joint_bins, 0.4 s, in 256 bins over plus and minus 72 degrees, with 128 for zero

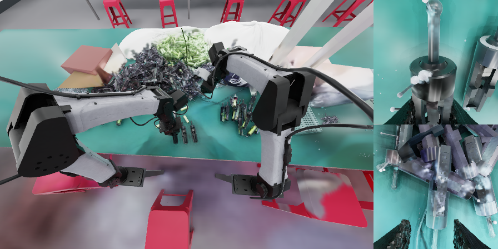R joints 22 136 120 -56 -14 -44, 481 -71 78, 19 34 -92, 92 -39 4, 38. L joints -41 107 70 -56 11 -55, 215 77 46, -17 -11 -98, 24 -97 6, 26. Camera 48 -14 563, 39 5 -92, 6 -100 -3

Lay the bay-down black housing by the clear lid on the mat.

126 134 129 128 128 132 102 128 133 130 128 128 129 0
